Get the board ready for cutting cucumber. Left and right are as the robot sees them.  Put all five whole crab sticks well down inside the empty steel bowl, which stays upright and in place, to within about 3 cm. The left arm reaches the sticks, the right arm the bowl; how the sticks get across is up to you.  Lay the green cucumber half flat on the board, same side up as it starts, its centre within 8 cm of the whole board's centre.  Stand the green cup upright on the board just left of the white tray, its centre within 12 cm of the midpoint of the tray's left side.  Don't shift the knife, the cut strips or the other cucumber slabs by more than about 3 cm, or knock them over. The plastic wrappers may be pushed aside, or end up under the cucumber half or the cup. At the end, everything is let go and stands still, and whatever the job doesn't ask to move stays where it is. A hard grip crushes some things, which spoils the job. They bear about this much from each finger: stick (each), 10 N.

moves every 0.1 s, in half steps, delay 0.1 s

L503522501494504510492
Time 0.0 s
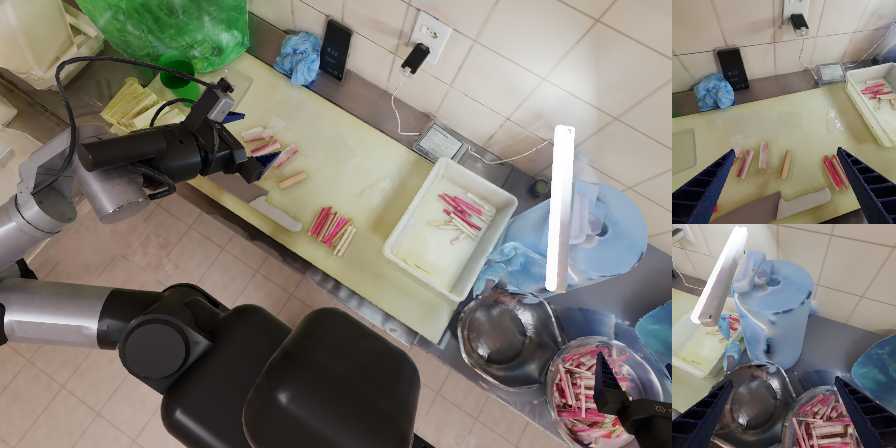C576 R621663232513558580599499485104e576645130 L469666330562558553567496426104e375637258

L507544501487506520492
L508558503484508526486
L507562505483508529489
L508566507481508529485
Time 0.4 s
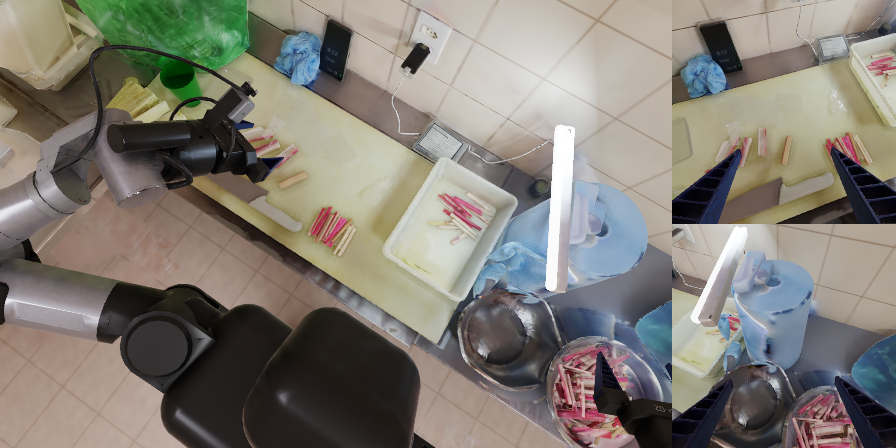C576 R621663232513558580599499485104e576645130 L471675330555572544564499423089e379633267

L509566505480508528490
L507566505480508528485
L507566505481508529489
L507566505481508529485
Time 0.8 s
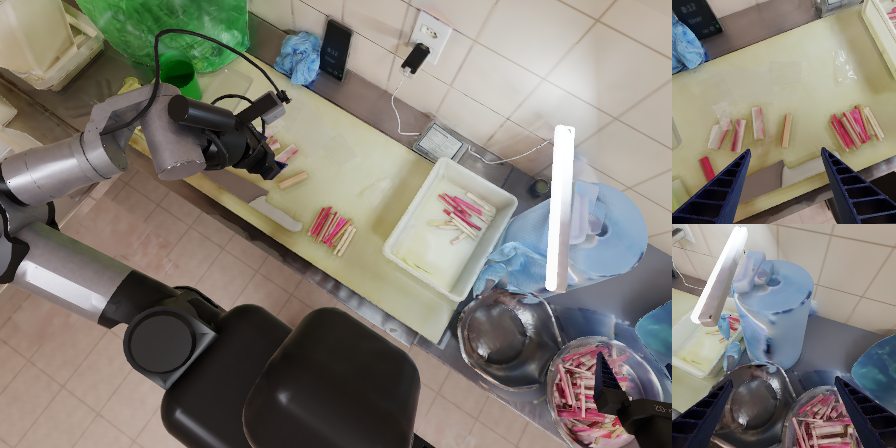C576 R621663232513558580599499485104e576645130 L473691331538588527558501418067e391629284

L507566505481508529489
L507566505481508529485
L507566505481508529489
L505566506481508529486
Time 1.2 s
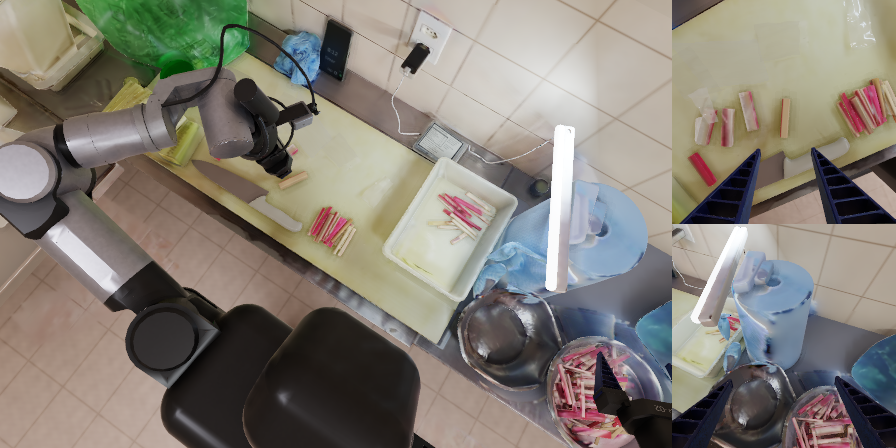C576 R621663232513558580599499485104e576645130 L475703331521597514552501415050e403629297

L504564504482506527490
L502538504489502514495
L499532503494502510493
L499538503495504512493
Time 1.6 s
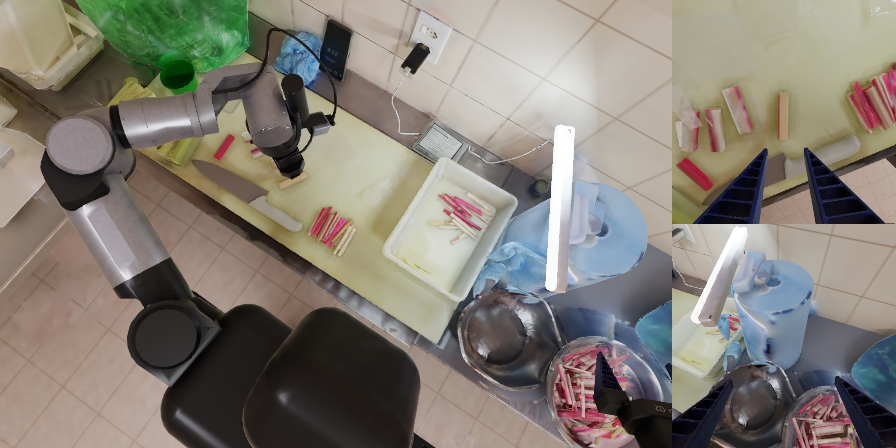C576 R621663232513558580599499485104e576645130 L476713332507600504548500412037e416632306

L500540500493504512500
L499526503495500507500
L499520503
L498520501
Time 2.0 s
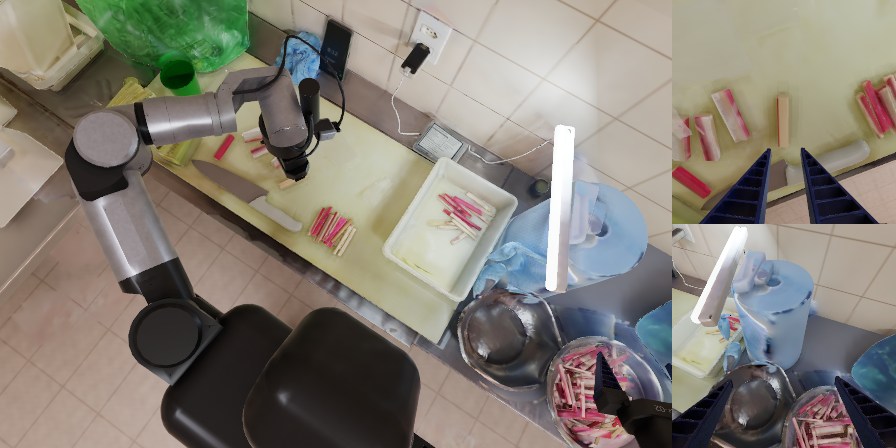C576 R621663232513558580599499485104e576645130 L476719332501600500547500412032e421635308

L498518501
L498514501
L500514500
L500514500
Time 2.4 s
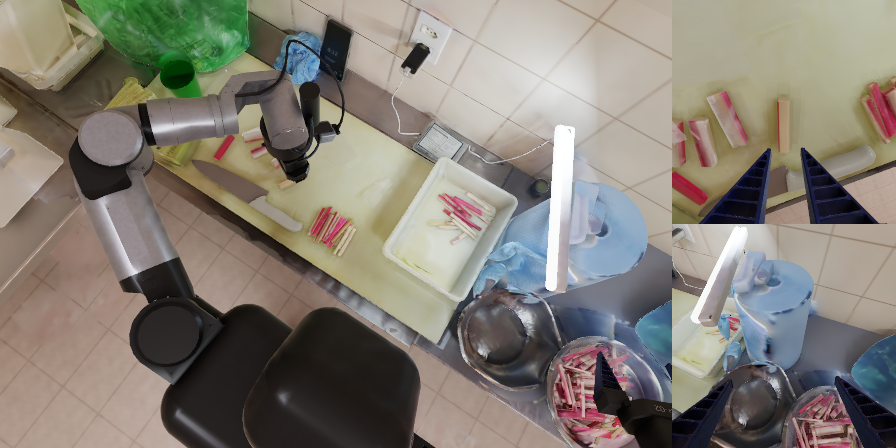C576 R621663232513558580599499485104e576645130 L476722332501600500547499412032e421636309

L500512500
L500512500
L498508501
L498504501
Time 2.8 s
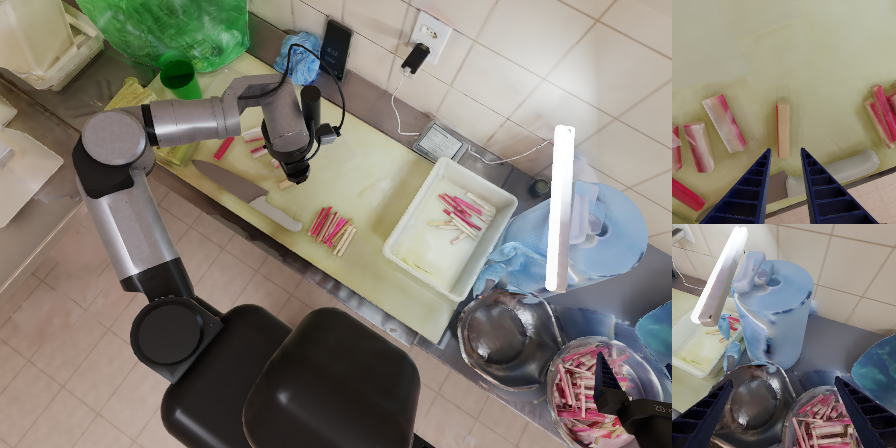C576 R621663232513558580599499485104e576645130 L476725332501600500547499412032e422637309

hold
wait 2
L496524502
L493544504
L491552500
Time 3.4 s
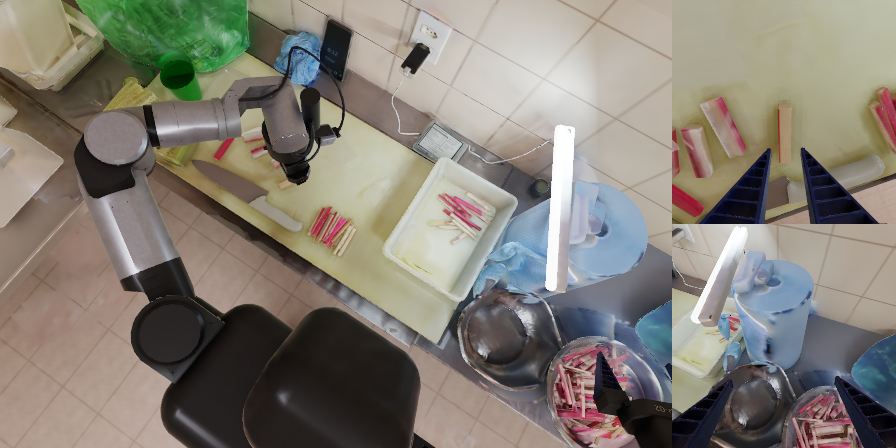C576 R621663232513558580599499485104e576645130 L476728333501600500547500412032e422638309

L496548500
L497528499498500501495
L497508499500500500495
L500500500500500500495
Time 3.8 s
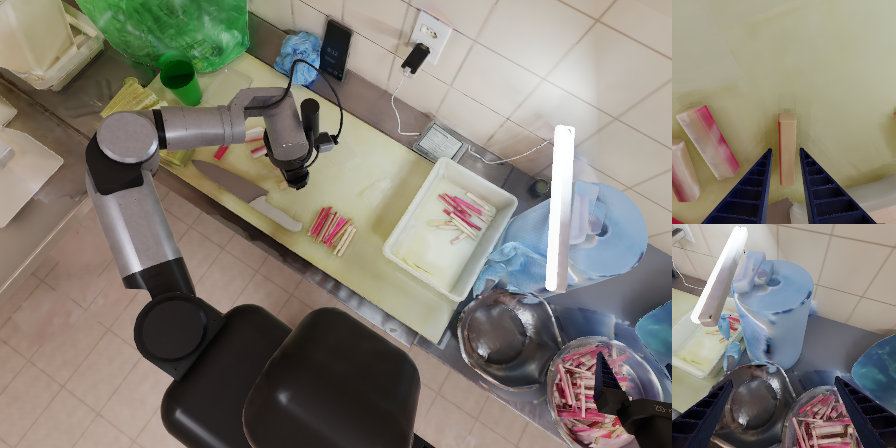C576 R621663232513558580599499485104e576645130 L475735333501600500547499412028e423641310

L499500498500500500495
L500500500500500500495
L500500500500500500495
L500500500500500500495
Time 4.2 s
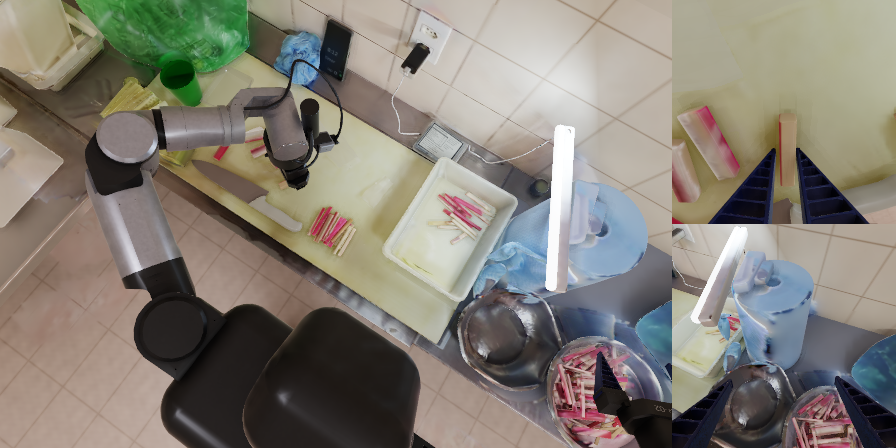C576 R621663232513558580599499485104e576645130 L475735333501600500547499412022e423641310

L500500500500500500495
L500500500500500500495
L500500500500500500495
L500500500500500500495
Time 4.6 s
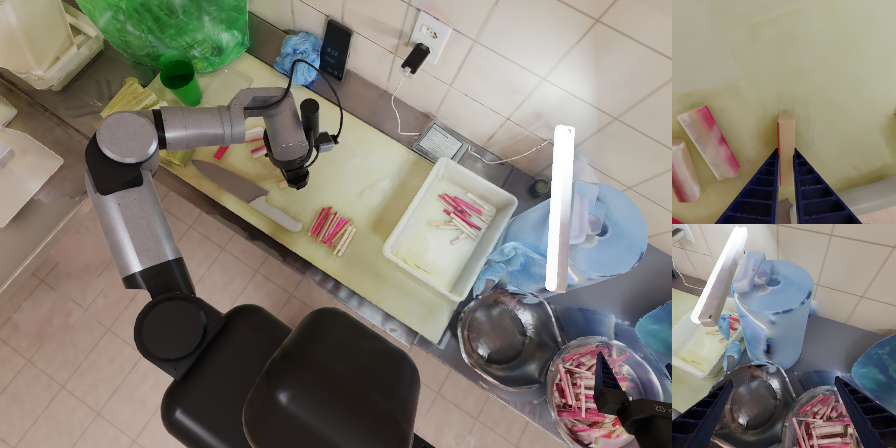C576 R621663232513558580599499485104e576645130 L475735333501600500547500412015e423641310

hold
hold
hold
L500474500500500500508
L500450500
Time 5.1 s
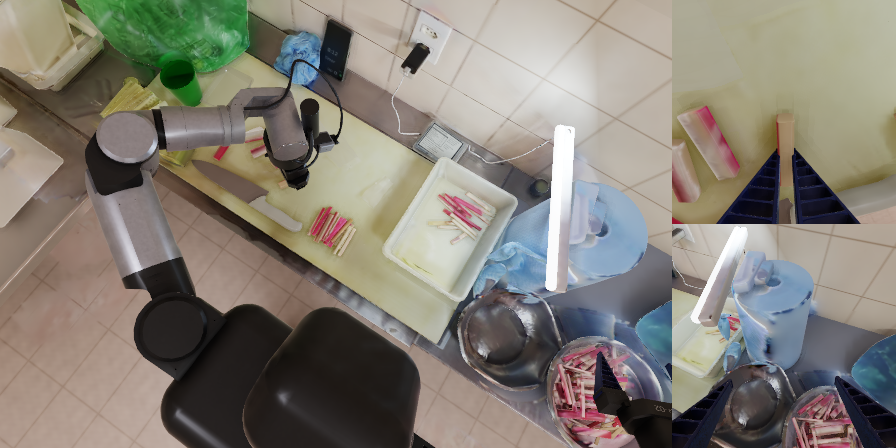C576 R621663232513558580599499485104e576645130 L475735333500600500547499412014e423640310

L505438502
L504438500
L503462501
L503488501
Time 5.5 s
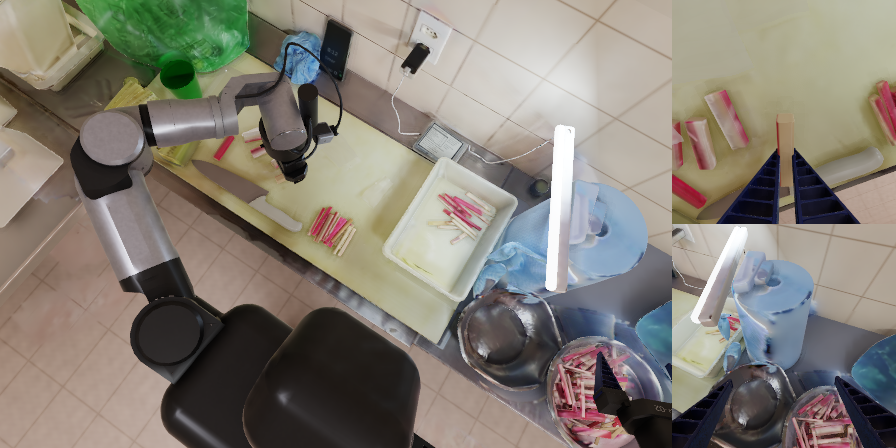C576 R621663232513558580599499485104e576645130 L475724333500600500547499412014e421636309

hold
hold
L512500483500488500500
L523498466500476500500
L534498452500472500500
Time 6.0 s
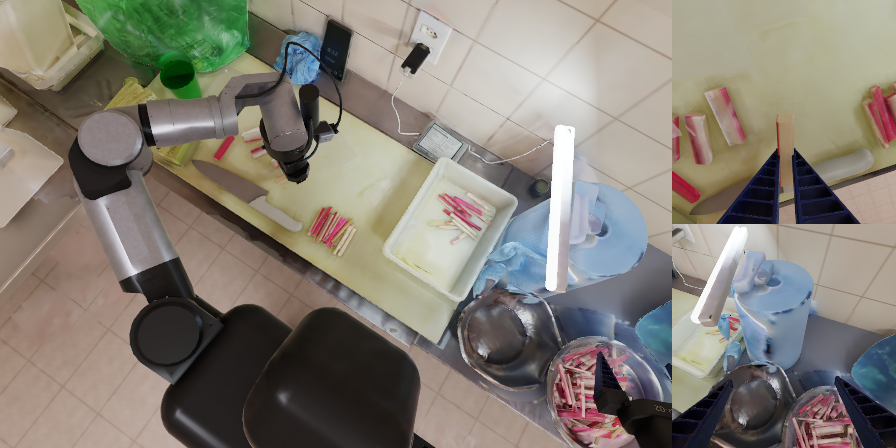C576 R621663232513558580599499485104e576645130 L477723331501600500554500416014e422636309

L537500448500466500500
L538500446500466500500
L538500446500466500500
L539500447500466500500
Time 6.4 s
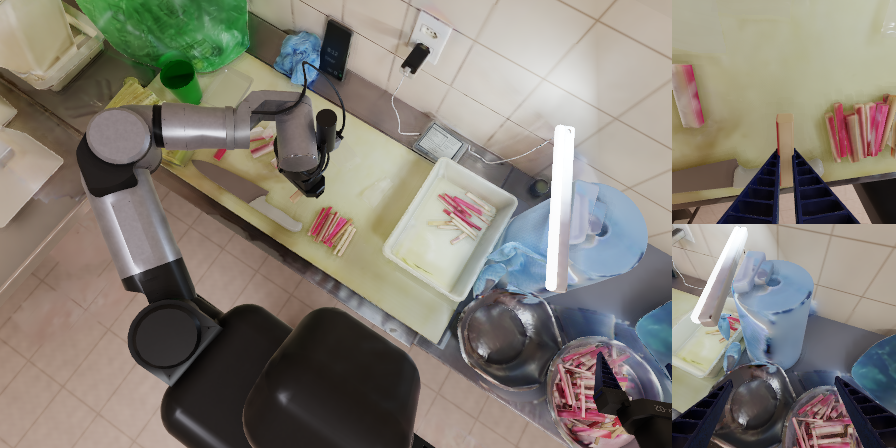C576 R621663232513558580599499485104e576645130 L484723320500600500574500433014e425635310

L537500448500466500500
L538498446500466500500
L538498446500466500500
L538498446499466498500
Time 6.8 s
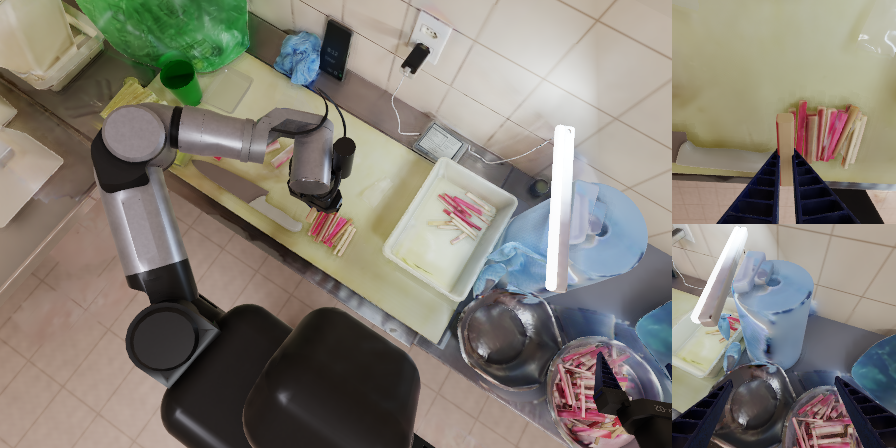C576 R621663232513558580599499485104e576645130 L493723308500600501592500460014e433634311

L536500447499466498500
L536500447500466500500
L536500447500466500500
L537498448500466500500
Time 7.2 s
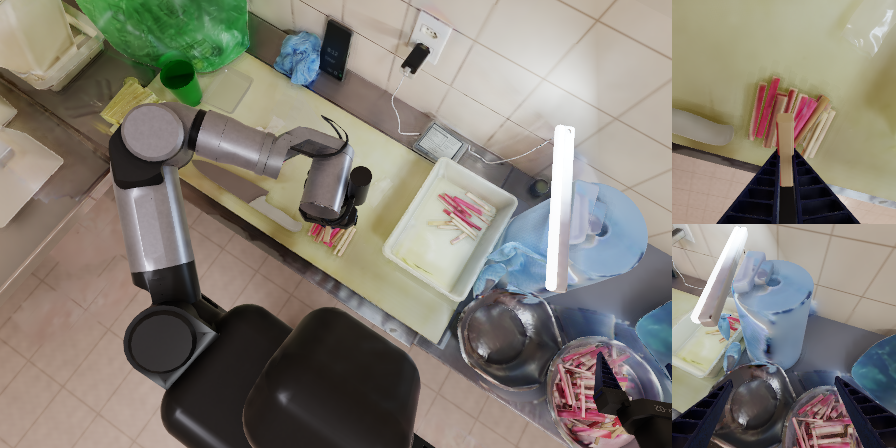C576 R621663232513558580599499485104e576645130 L500723298500600500599500483014e439633311

L537498448500466500500
L538498446500466500500
L536500447500466500500
L536500447500466500500
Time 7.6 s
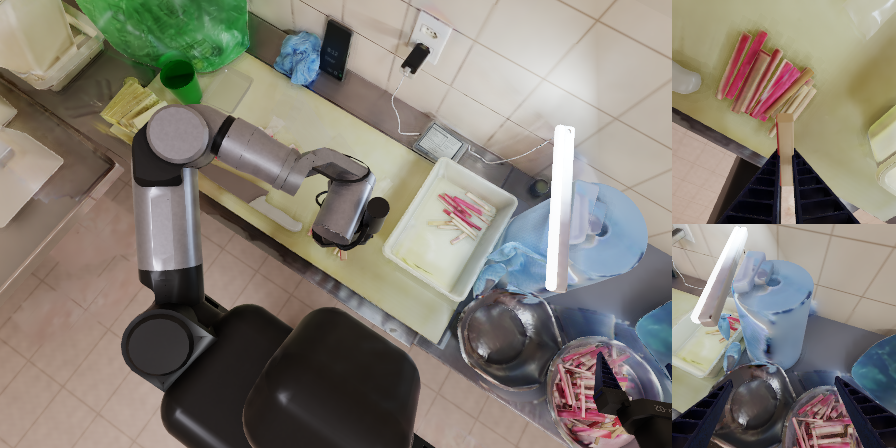C576 R621663232513558580599499485104e576645130 L508722287500600500599500511014e449632310

L534500447500466500500
L531506454500466500500
L529514459500466500500
L522526471500478500500
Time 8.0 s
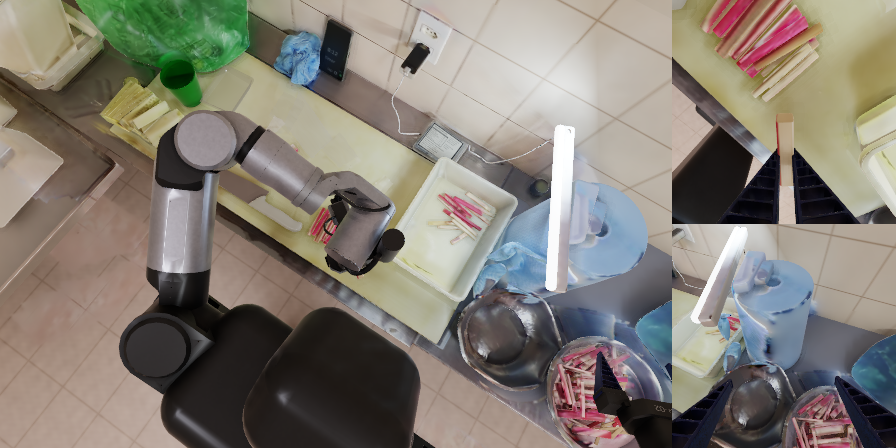C576 R621663232513558580599499485104e576645130 L515723277500600500593500538014e459631308

L516532483500492500500
L510532488
L507520492500496500500
L503518496
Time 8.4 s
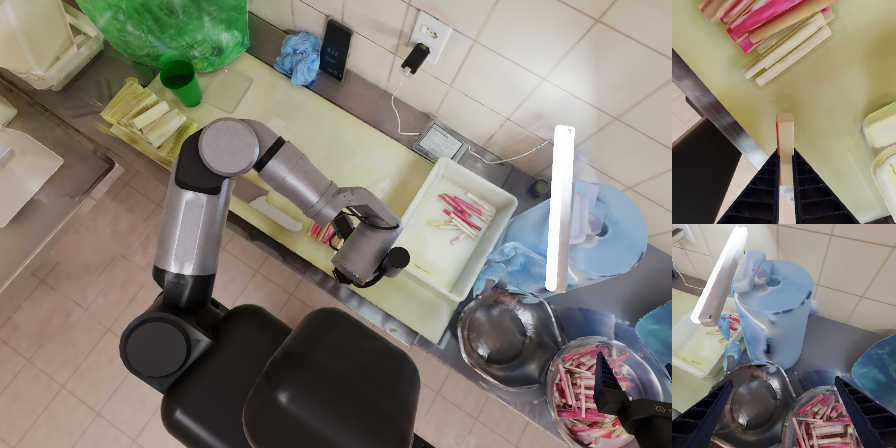C576 R621663232513558580599499485104e576645130 L518729273500600500590500544014e465633307

L502518499
L500518500
L502514499
L502512499
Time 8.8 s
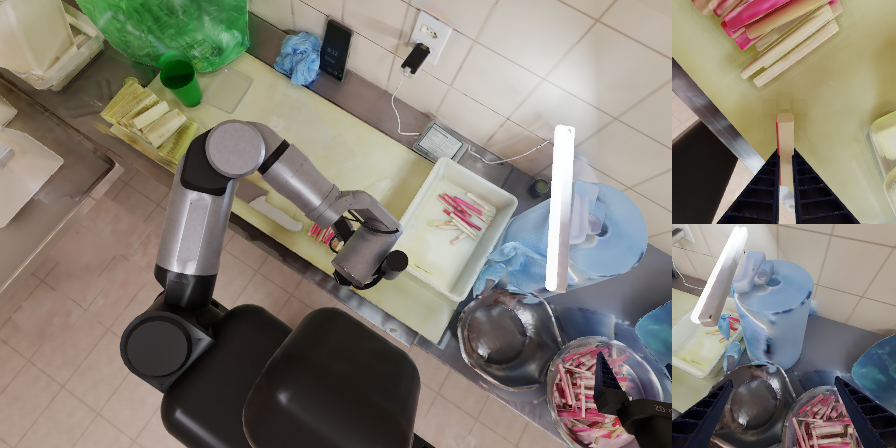C576 R621663232513558580599499485104e576645130 L518733273500600500589500545014e466635307

L502510499
L501512502
L503512501
L502508499
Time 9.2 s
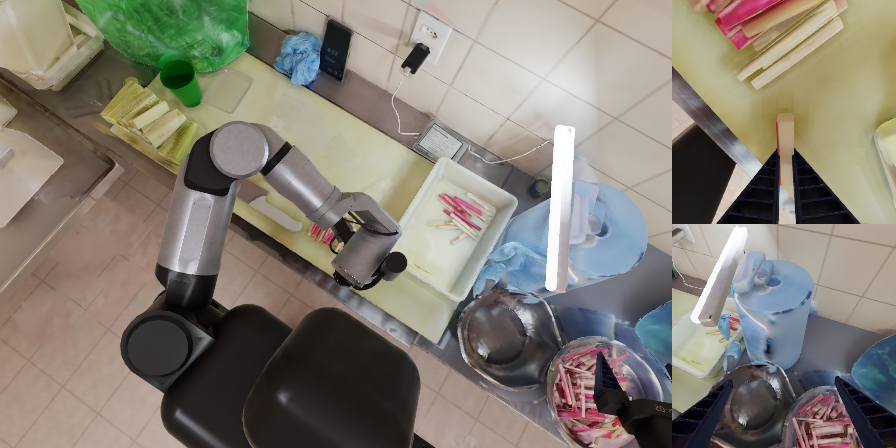C576 R621663232513558580599499485104e576645130 L518735273500600500589500545014e466636307

Le496512504
Le496510504
hold
hold
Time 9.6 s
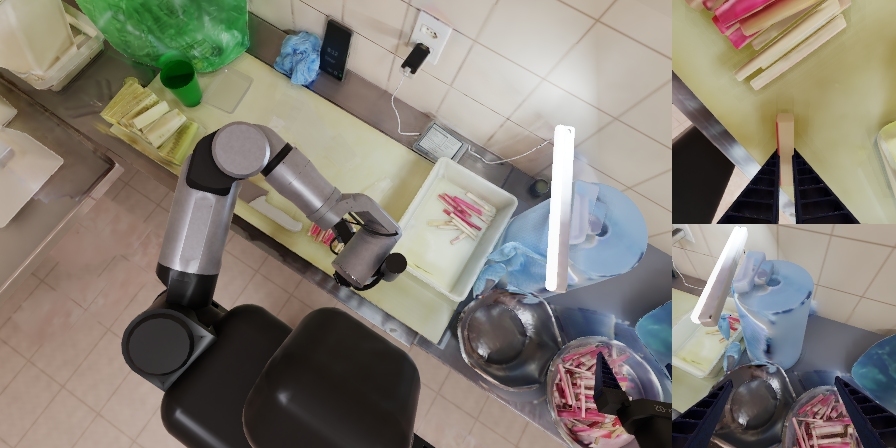C576 R621663232513558580599499485104e576645130 L518735272500600500589500545014e466637307

hold
L501500502499500498518
L501500502499500498518
L500500500500502500510
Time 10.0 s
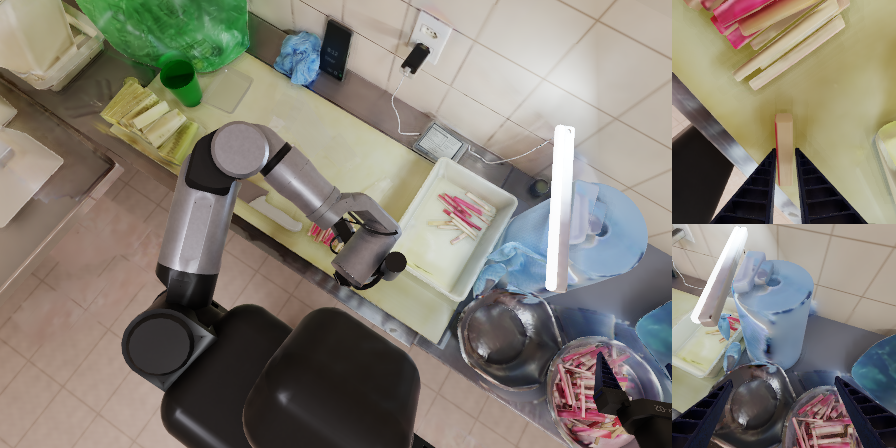C576 R621663232513558580599499485104e576645130 L518735273500600500589500546026e466637308

hold
hold
hold
R482514504493492499500 L500482500
R463528507486486498500 L500466500
